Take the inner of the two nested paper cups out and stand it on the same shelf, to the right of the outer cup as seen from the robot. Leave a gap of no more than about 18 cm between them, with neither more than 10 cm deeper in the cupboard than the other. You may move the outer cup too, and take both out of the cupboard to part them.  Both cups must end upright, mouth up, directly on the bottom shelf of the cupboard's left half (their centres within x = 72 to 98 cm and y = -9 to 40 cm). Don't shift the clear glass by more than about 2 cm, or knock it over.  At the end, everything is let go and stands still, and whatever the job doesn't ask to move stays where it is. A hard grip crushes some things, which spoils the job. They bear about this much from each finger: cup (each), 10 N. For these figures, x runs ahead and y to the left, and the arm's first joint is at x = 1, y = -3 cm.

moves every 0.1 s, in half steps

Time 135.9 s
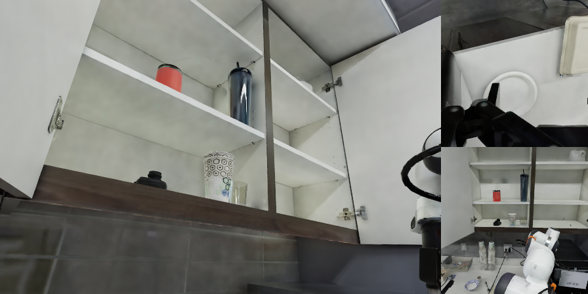C477 R603525375473596490416472453089e659466267

R494486498504498502460
R486472497508498504460
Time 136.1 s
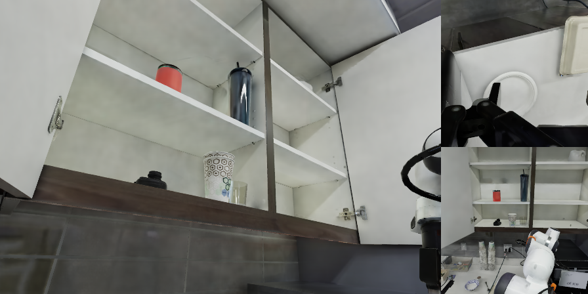C477 R603525374473596490416472453082e659466267

R467434492516494507460
R449400489527492510460
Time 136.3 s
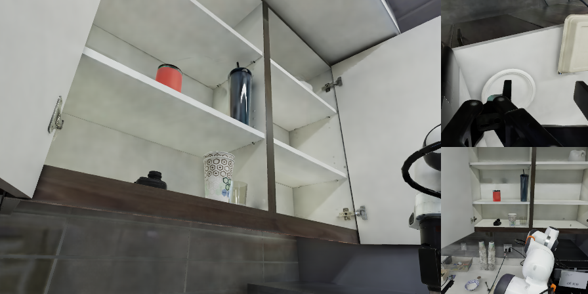C477 R601522374473596493417473450062e660466265

R431368488533490516462
R421354489537492518472
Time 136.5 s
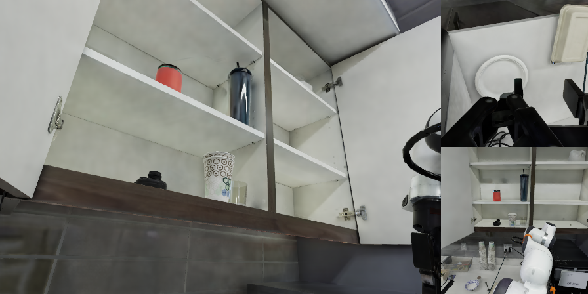C477 R596513374470595501420475445042e662468263

R415350491537492518482
R412354495537492518492
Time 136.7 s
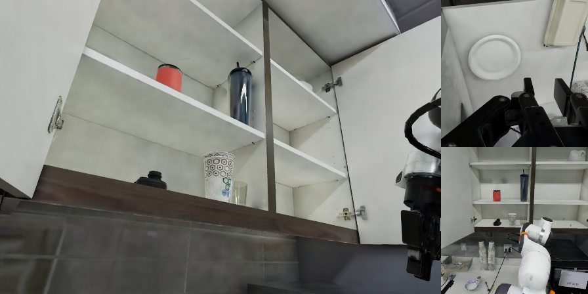C477 R590502373466594510423478441028e663469261

R406358502535492518500
R402362506533492518500
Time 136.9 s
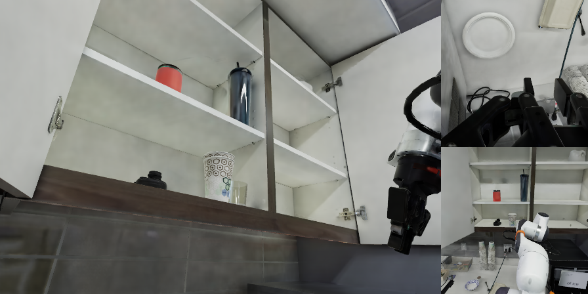C477 R584492373462591518425481437028e664470260

R399366512531492516500
R395368516531492516500
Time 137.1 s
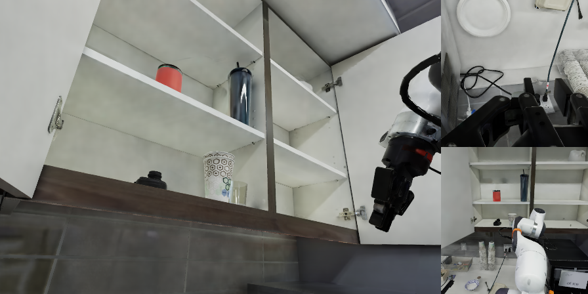C477 R577482373458587525428484433028e664470260

R389372525529492516500
R384374529529492514500
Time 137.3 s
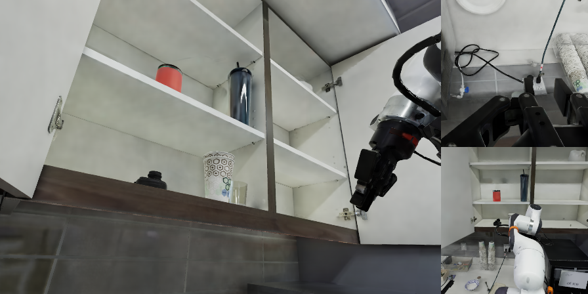C477 R569473374454583531430487430028e662468262

R378380536527492514500
R374382540527492514500
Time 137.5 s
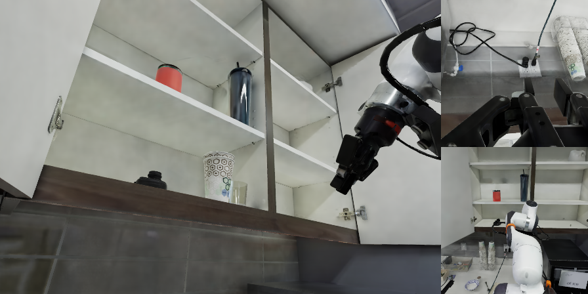C477 R561465375450578537432491427028e660467265

R370386544527492514500
R367388548525492512500
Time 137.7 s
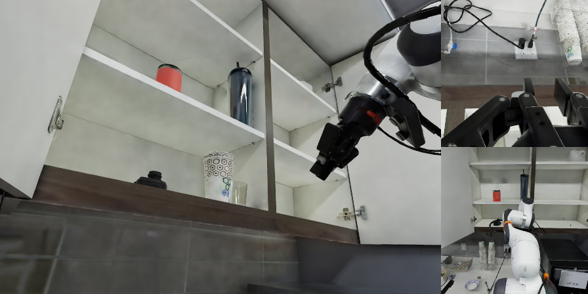C477 R552457378446574541434494425028e656464268

R365394550525492512500
R363396555525492511500
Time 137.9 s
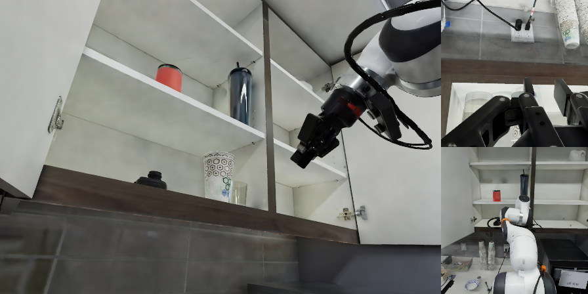C477 R543450380443569544436496423028e652462273

R375410554523494509500
R389422553520494507500
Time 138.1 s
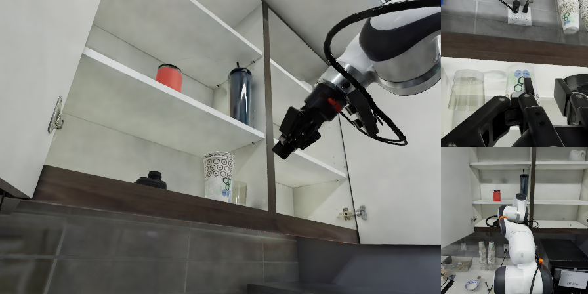C477 R534445383440565547438499422028e647460277

R401432550518496507500
R426446541514498505500
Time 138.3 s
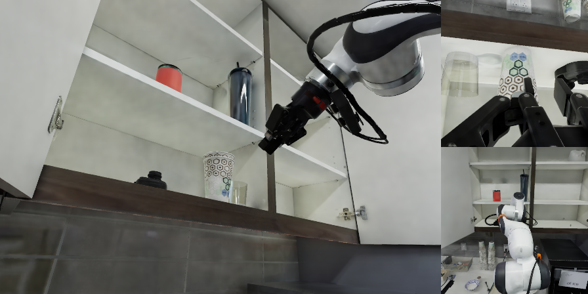C477 R527441386438562548439501421028e643459281

R428450540512498503500
R424450543512498503500
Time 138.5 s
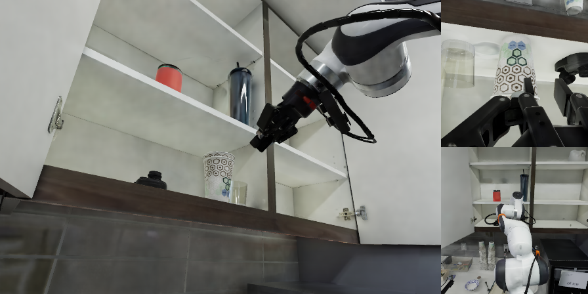C477 R523439389438561549439502421028e640459284

R415448547514498505500
R426456541512498503500
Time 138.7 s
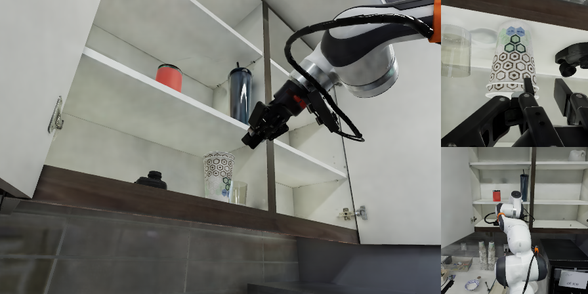C477 R517436391437559551440504420028e636458288

R428462542510500503500
R436466540508500504500
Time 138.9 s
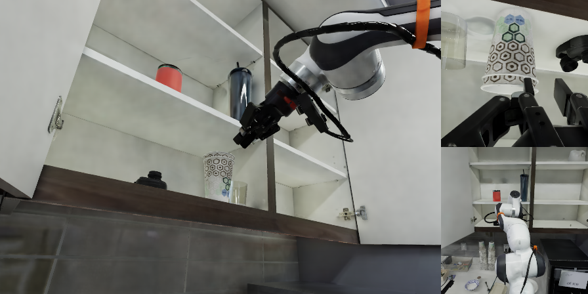C477 R513435393436557551441506420028e632458291

R440466538508500504500
R446468535506500504500
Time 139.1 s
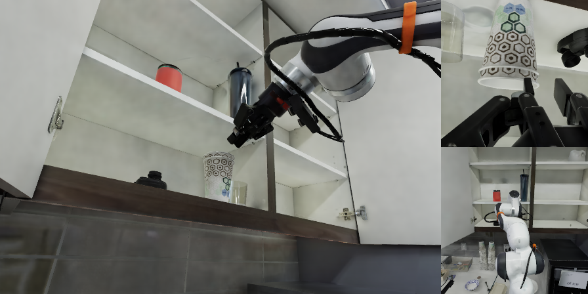C477 R509434396436556552441506419028e629458294

R452470531506500504500
R460472527506502504500
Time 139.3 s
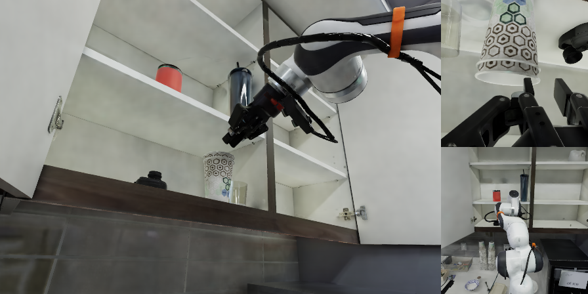C477 R506433397435556552441507419028e627459296

R465474522504502504500
R471476518
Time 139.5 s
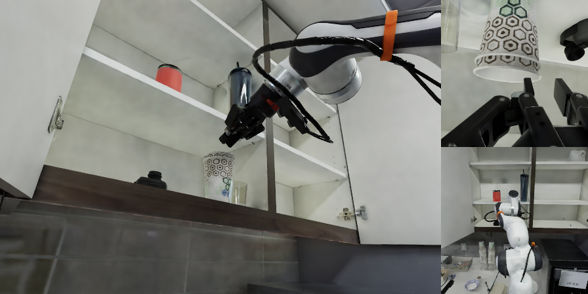C477 R504432399435555552441507419028e625459298

R473476518
R475478516504502504500
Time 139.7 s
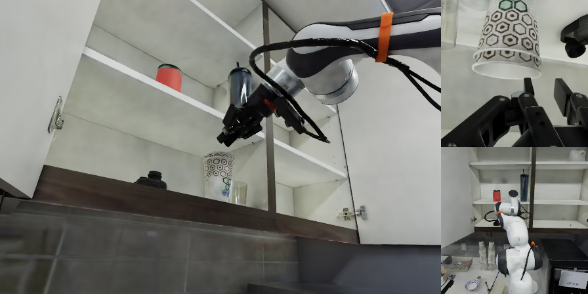C477 R503432400435555552441507419028e624459299

R475480516
R479482513
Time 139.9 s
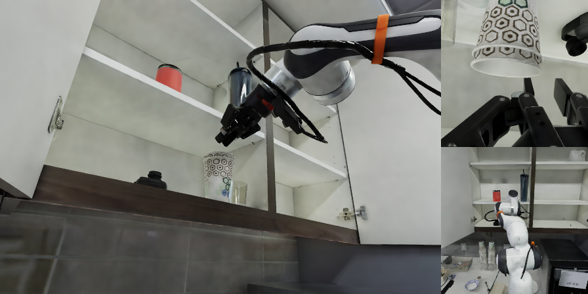C477 R502431400434554552441507419028e623460300

R483484511
R489484509
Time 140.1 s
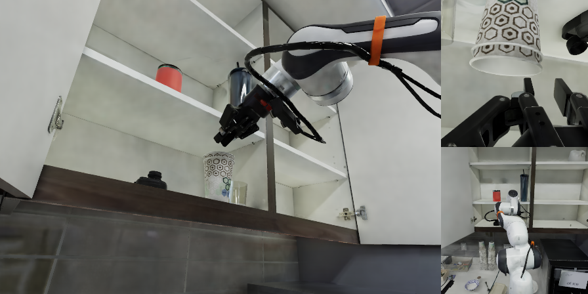C477 R501431401434554552441507419028e622460301

R490486507
R492486504
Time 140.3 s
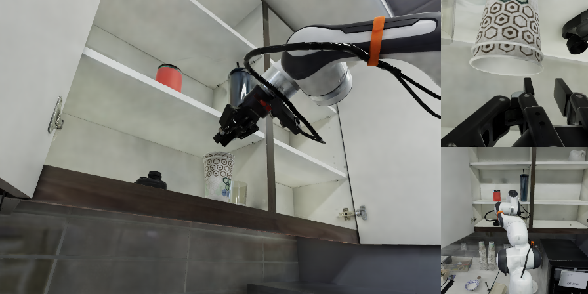C477 R501431401434554553441507419028e622460301

R492486504
R492488502
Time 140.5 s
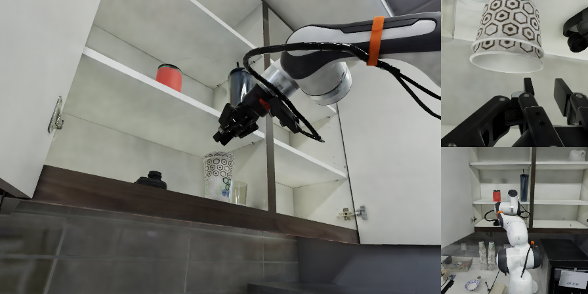C477 R501430401434553553441508420028e622460301

R494492502
R496496502
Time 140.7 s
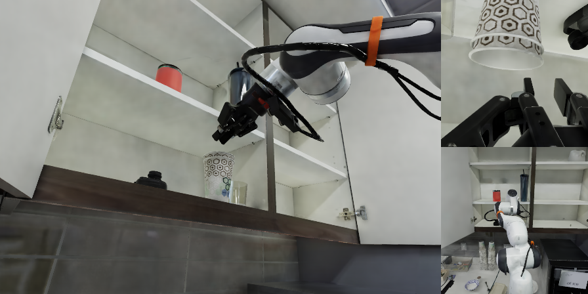C477 R500429401434553554441508420028e621460302

hold
hold
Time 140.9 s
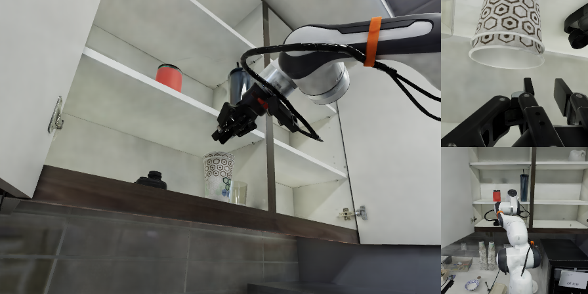C477 R500429402434553554441508420028e621460302

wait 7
R496504502
R490508505502500502500
R479516513504500504500
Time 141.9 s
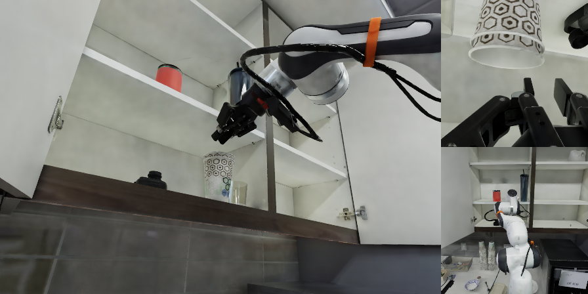C477 R499429402434553554441508420028e620460302

R465524522504500506500
R463534524504500506500
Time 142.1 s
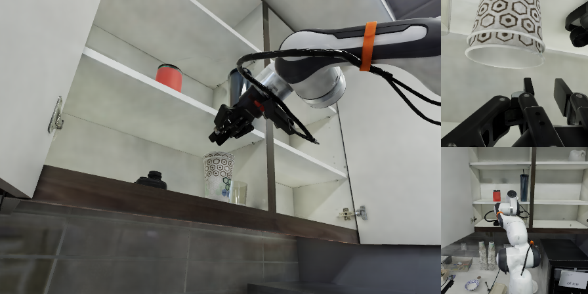C477 R497430403433551554441508420028e619461303

R463538524
R473536518
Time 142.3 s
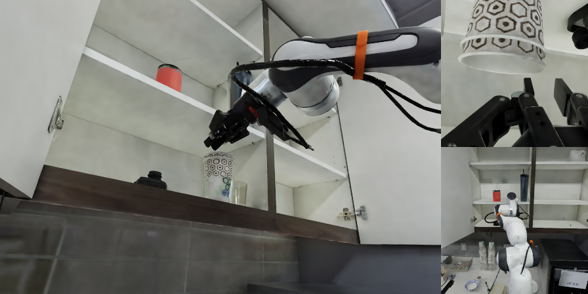C477 R494433405433550555441508420028e618461304

R483530511
R492524504
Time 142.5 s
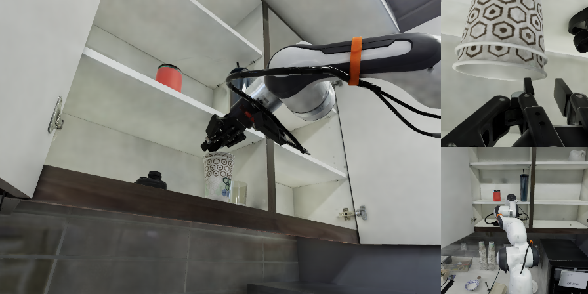C477 R492435406433550555441508420028e617461305

R500520500
R504514498
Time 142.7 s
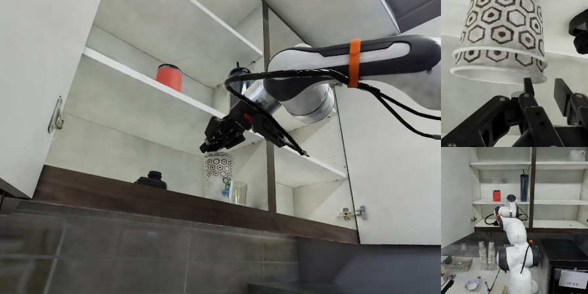C477 R492436406433550555441508420028e617461305

R506510498
R506508498500500500472
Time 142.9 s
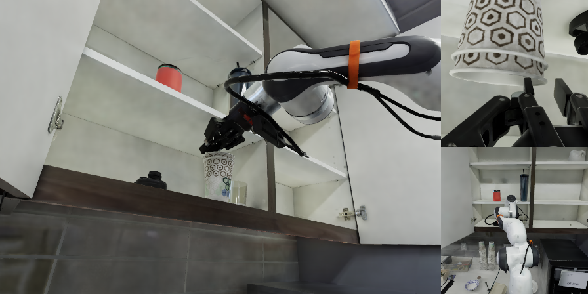C477 R492437406433550555441508420027e617461305

R506506496500500500472
R506506496500500500475
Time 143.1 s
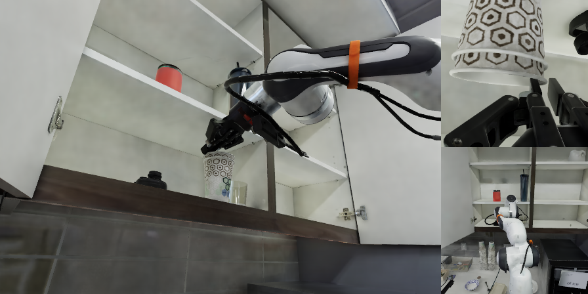C477 R492437406433550555441508420011e617461305

R506506496500500500485
R506506496500500500495
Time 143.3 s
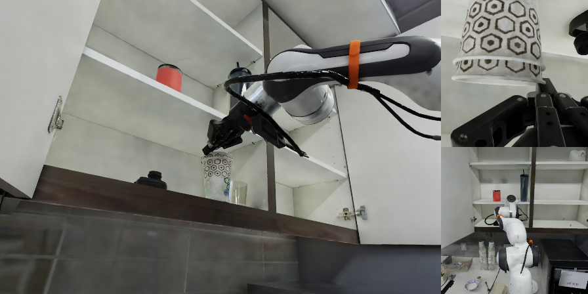C477 R492437406433550555441508420002e617461305

R508506496
R506506498
